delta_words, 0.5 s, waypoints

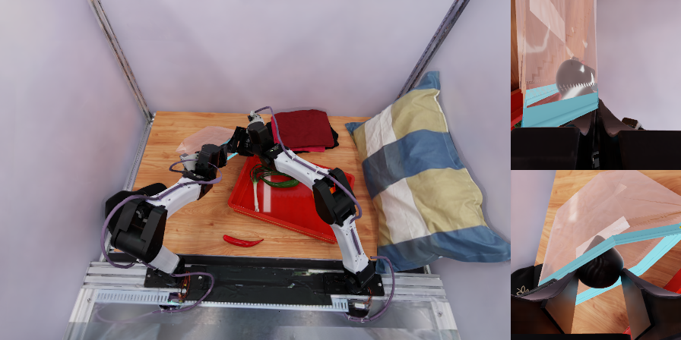R -79 851 639, -60 46 66, 76 59 27, 52. L -116 816 612, -2 43 90, -21 -88 42, 1. Camera 995, 1 85 53, 100 -1 0

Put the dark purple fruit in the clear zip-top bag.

R left 1 up 13 tipaway 1 tipleft 1 close 40 L left 17 down 1 away 4 ccw 4 tipleft 1 close 1
